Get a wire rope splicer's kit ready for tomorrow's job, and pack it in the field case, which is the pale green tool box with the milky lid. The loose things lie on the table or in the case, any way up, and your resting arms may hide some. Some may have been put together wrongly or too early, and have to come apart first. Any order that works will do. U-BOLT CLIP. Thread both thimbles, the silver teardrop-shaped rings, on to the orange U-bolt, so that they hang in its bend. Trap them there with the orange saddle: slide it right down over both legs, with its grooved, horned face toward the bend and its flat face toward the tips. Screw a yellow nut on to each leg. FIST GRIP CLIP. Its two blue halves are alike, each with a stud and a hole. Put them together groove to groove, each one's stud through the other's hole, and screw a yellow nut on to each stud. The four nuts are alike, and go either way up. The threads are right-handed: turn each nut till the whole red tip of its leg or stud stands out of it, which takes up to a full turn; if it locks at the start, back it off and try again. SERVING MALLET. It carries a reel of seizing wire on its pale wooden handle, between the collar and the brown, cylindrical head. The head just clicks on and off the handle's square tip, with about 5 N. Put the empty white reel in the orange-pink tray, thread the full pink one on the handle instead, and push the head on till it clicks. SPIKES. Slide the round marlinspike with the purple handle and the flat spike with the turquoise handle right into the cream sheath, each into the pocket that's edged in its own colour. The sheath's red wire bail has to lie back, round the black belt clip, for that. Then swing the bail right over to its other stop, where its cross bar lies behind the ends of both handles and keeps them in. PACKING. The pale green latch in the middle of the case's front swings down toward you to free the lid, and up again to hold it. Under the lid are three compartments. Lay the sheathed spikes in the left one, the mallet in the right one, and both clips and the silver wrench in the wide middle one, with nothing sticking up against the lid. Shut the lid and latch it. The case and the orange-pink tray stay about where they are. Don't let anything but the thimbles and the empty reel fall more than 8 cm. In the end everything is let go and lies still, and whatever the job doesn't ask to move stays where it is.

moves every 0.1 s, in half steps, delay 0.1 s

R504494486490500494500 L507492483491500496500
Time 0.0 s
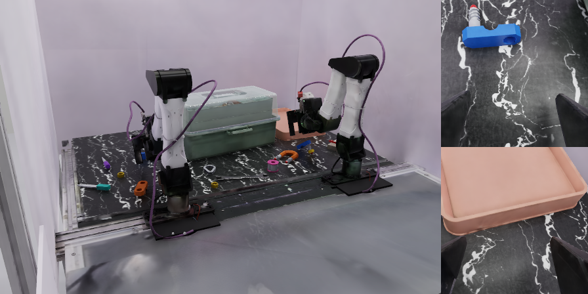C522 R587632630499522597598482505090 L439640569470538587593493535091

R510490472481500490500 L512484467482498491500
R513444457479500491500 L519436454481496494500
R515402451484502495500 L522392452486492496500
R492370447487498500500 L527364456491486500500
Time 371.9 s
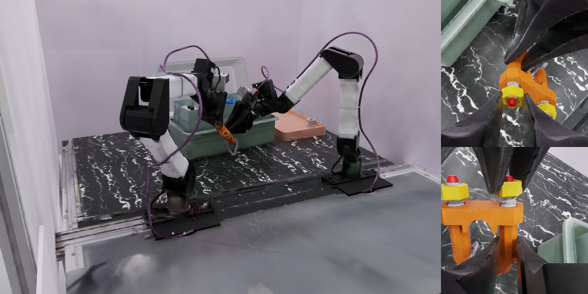C522 R502611559416517449447457573017 L500602553536555575586512450022

R500492496 L509522482540614605490
R500492496 L508520480542614605490
R500494496 L507516478542614605490
R500494496 L507514478541614603490
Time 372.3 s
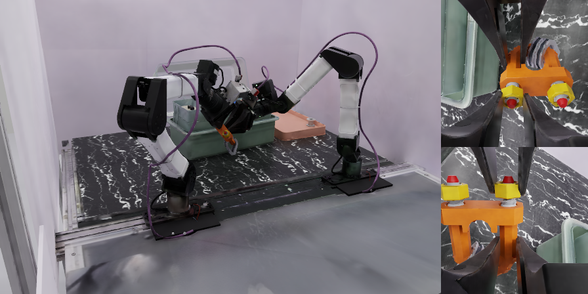C522 R502611559415517449448456573017 L500602552545559567535557426022

R502496495 L507514478540612601490
R502498495 L507512478535602592490
R502498495 L507510478532594582490
R502498495 L505508479521568561490
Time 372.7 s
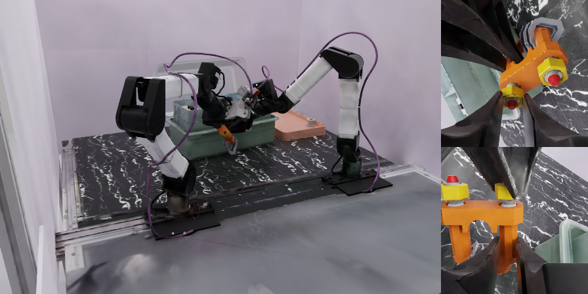C522 R502611559415516449448455573017 L500603551546566559472574438022

R502498495 L504508482511546542490
R502500495 L501500488505524522490
R503500496 L498492492503510510490
L498492492
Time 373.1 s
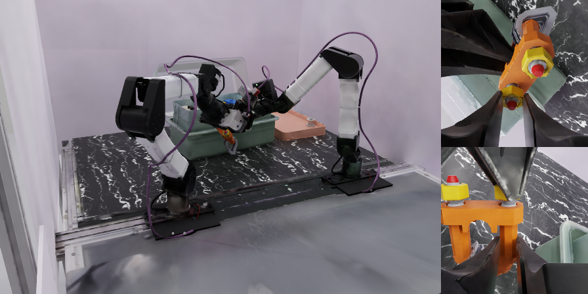C522 R502610559416516449447455572017 L500603551545569556452572450022

L498492492
L499494494
R501504497 L499496494
R502504499 L499494494
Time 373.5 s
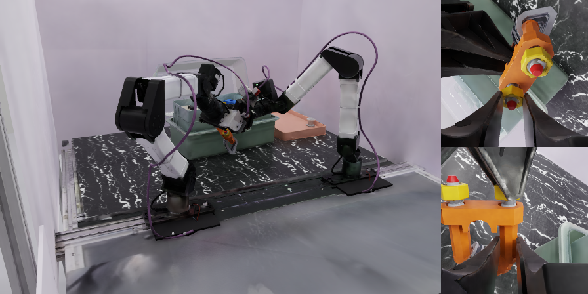C522 R502610559416515448447455572017 L500603551545569556452572450022

R502504499 L499496494
R502504499 L498496496
R501506502 L496498497
R499506503
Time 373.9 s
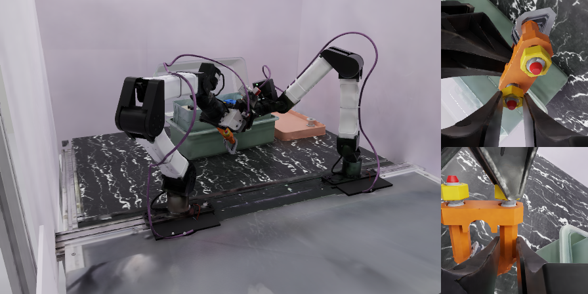C522 R502610558417515447447454571017 L500603550546570555451571450022

R500506504
R500506504
R500506504
R500506504
R500506504
R500504504
R500504504
R500504504
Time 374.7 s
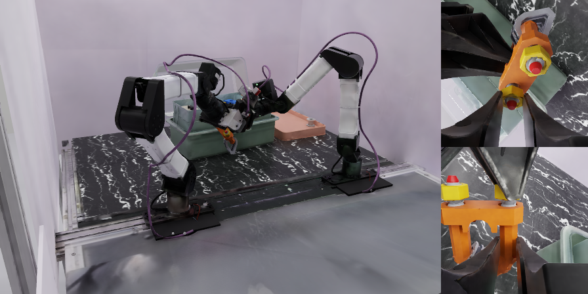C522 R502610558417515447446455571017 L501603550546570555451571450022

R500504504 L496498502
R498504505 L496498502
R500504504 L500498500500500500508
R500502504 L503500496
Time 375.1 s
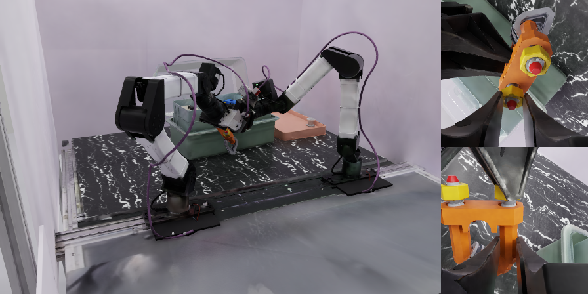C522 R502610558417516447446455572017 L501603550545571555450571450022

L504500495500504500516
L507500492499504498515
R499502503 L504500495499502498512
R500506509 L499500498
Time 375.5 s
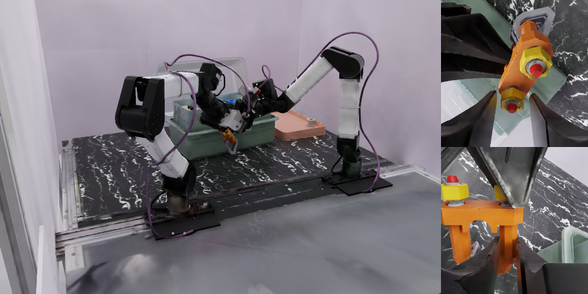C522 R502609557417515447446455571017 L501603550545571554450570450037

R498508510 L488490482496500497500
R500508509 L479480466493502495500
R500506509 L476470476487492480500
R500506509 L474464498483482464500
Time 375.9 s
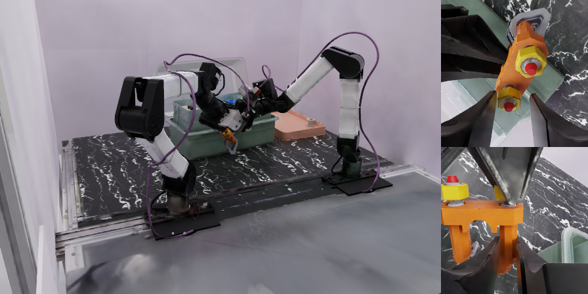C522 R502609557417515447446455571017 L499601548545571554451570449037

R498508505 L473460526478470446500
R499506503 L474460541476464433500
R499506503 L469452557473456419500
R499508503 L467444570475448409500
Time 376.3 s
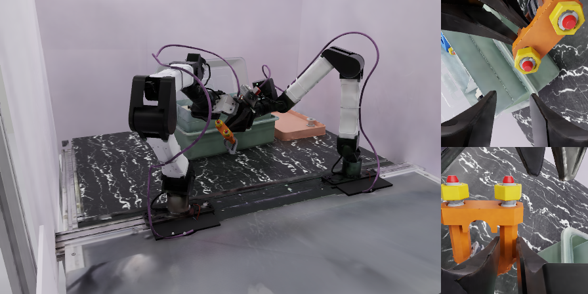C522 R502609557417515447446455571017 L491596555550565557480573435037

R503494539490524490490 L457432586472438397500
R506480576483546482490 L453420595473432390500
R513456613473572471490 L447418601474430387500
R518432633467588468490 L444420600475430389500
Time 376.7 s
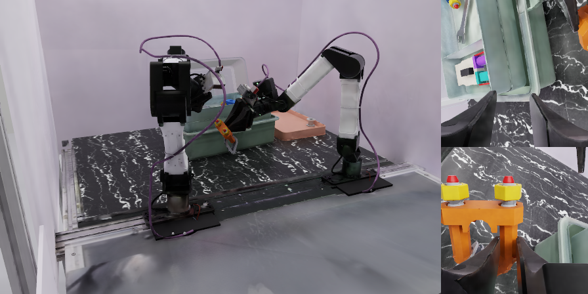C522 R502609565411519458454462580017 L480589570552551569537559429037

R522404635465596469490 L444422595477432392500
R528402634462600466490 L443422594477434397500
R531424640458604459490 L453428582483444412500
R538450645455608454490 L463434567486452423500
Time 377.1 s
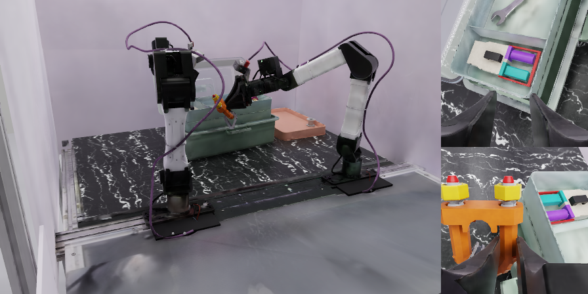C522 R502589585403524496490476597017 L470581586545538581580524444037

R546464650452612453490 L480446543493468445500
R549476653451616451490 L486454525496476459500
R544500651452612453490 L489464513500484475500
R542514643456606455490 L488474507501488486500
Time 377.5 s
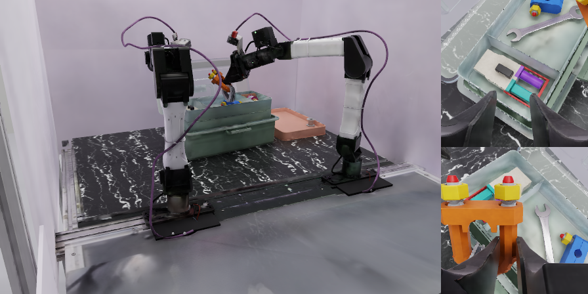C522 R502573607416540536536492593017 L469576592543532584589503454037

R531550606463576456490 L486480503502492492500
R522578572469546458490 L486484503503494496500
R519582535475524466490 L486484503503494496500
R514568518481512474490 L488484502504494498500
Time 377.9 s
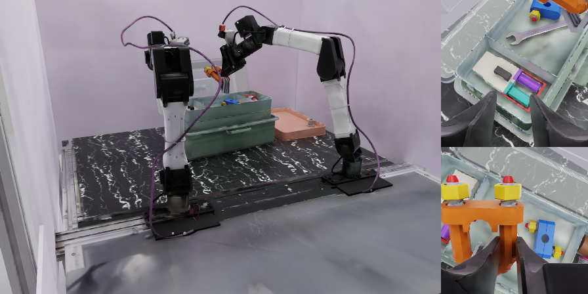C522 R501579622435558550559497581017 L468576592542532585589501455037

R503534496491506487490 L489486501504496498500
R492504484498500496490 L493490499
R492492486 L497492499
R495492491 L500492500
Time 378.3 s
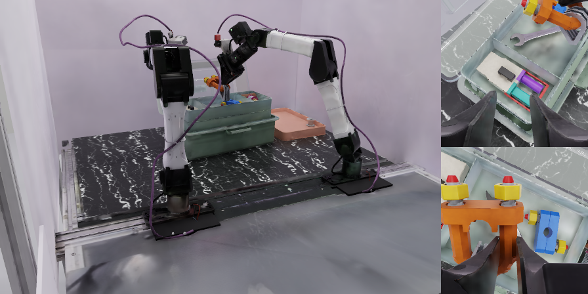C522 R501584623439564547559497580017 L467575592541531586590500457037

R495492491 L502494499
R497494490 L502496499
R497494490 L502498499
R497494490 L503498496
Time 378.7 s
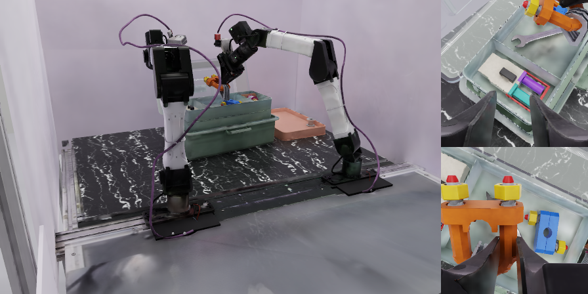C522 R501583623439563547559497580017 L467574592540530586591500457037

R498494492
R501496497
R504496500
R506498503
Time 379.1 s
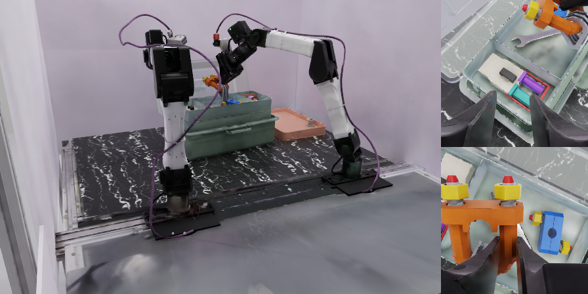C522 R500583621439563547559497581017 L467574592540530586591500457037

R504498503
R503496501
R503496501
hold
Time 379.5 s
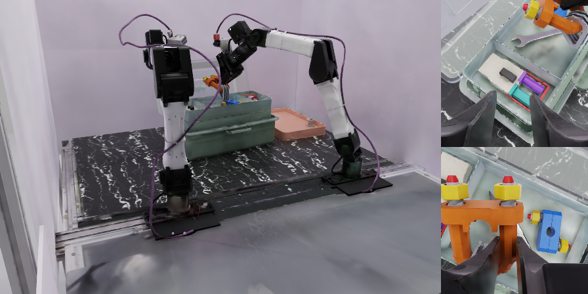C522 R501583621439563548560496580017 L467574592540530586591500457037

hold
hold
hold
L500504500
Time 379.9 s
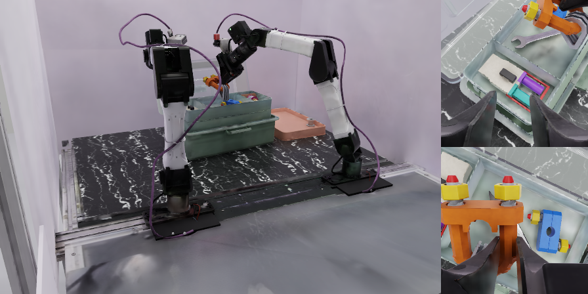C522 R501583621439563548560496580017 L467573592541530586590501457037

L500504500
R502512504 L502504499
R503526505 L500504500
R503562505496500497490 L500504500
R503592505494500492490 L500504500
R495588507493500490490 L500504500
R487570514494500492490 L500504500
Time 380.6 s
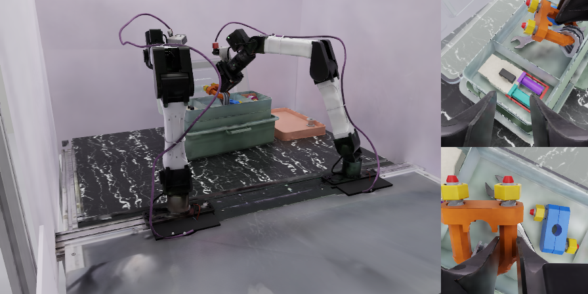C522 R502594621443568546560496580017 L467573592541529586590501457037

R478560518494500492490 L500504500
R475576522492500489490
R478576518489500488490 L500504500
R487568514489500488490
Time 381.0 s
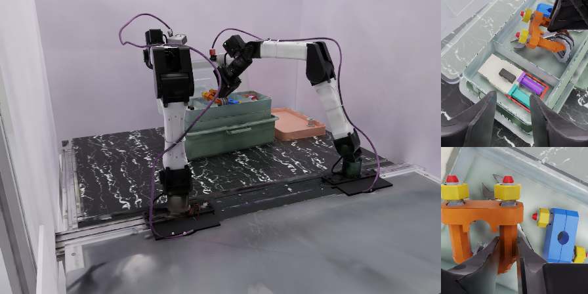C522 R498600623445570545560496580017 L467573592541529586590501457037

R489544506494498492490
R489528501
R493524499 L500504500
R496526500
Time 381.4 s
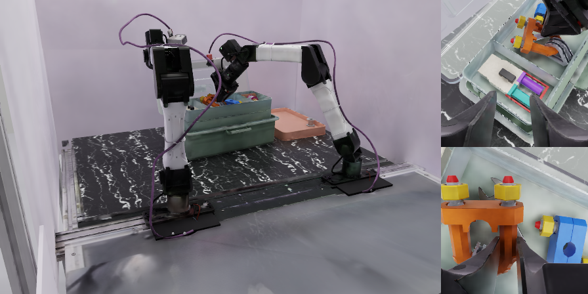C522 R497601624445571544560496580017 L467573592541530586590500457037

R498532501495498496490
R498534501495498496490
R497534499495498496490
R497534499495498496490
R497534499495498496490
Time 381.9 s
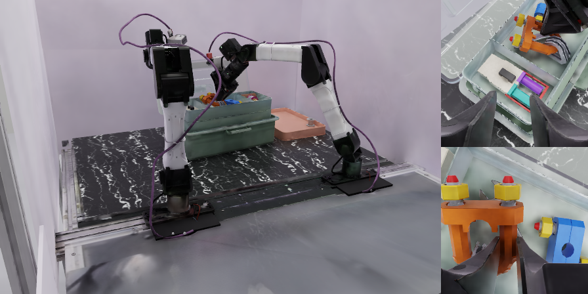C522 R497601624445571544560496580017 L467573592541530586590500457037

R500532500495498496490
R499526498
R501516497
R502510499
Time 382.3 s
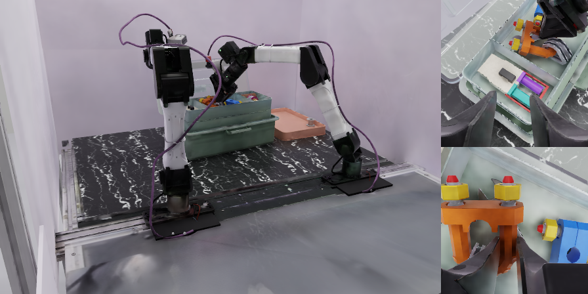C522 R497604624446572543559497581017 L467573592541530586590500457037

R503504501
R502504499
R504504498
R504504498
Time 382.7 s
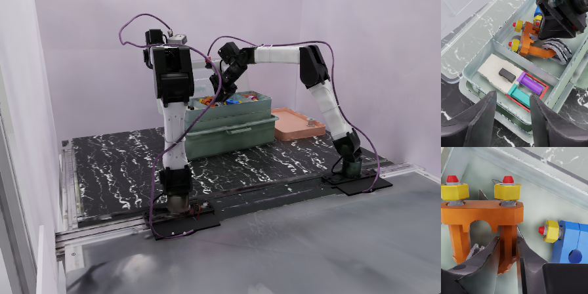C522 R496604624445572543559497581017 L467574592541530586590500457037

R504504498
R504504498
R504504498
R504504498
R504504498
R504504498
R504504498499500498514
R504504498499500498511
R504504498499500498510
R502496499
R505474497499500498500
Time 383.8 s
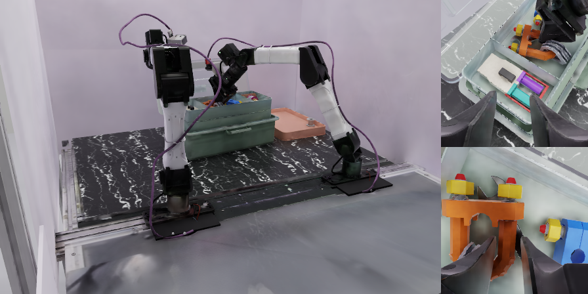C522 R497606624446573542559497581028 L467574592541530586590500457037

R510454493497500495500
R502394495508498511500
R490344498519494528500
R511354499521482536500
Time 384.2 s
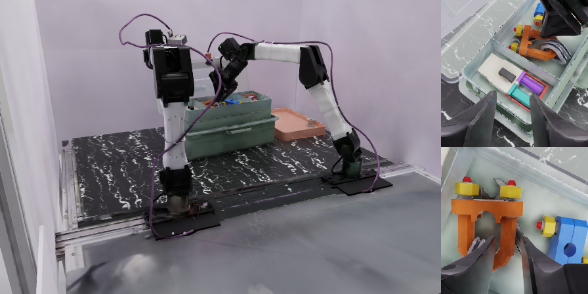C522 R496599624445571543559497581028 L467574592541530586590500457037

R530352497524470541500
R576364507524454546500
R610382519525444548500
R631410530523442544500
